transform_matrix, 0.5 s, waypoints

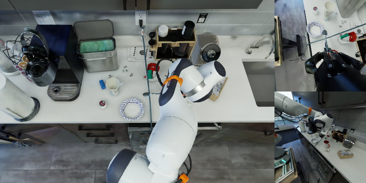R 568 -201 206, 12 43 -90, 99 -16 5, 18. Camera 143 -49 1061, 45 2 -89, 3 -100 0
matrix: 0.121 0.986 0.118 0.568 0.890 -0.160 0.427 -0.201 0.440 0.053 -0.897 0.206; gripper: 0.018

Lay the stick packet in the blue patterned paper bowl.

matrix: 0.253 0.952 0.171 0.498 0.780 -0.305 0.547 -0.116 0.573 -0.005 -0.820 0.148; gripper: 0.000
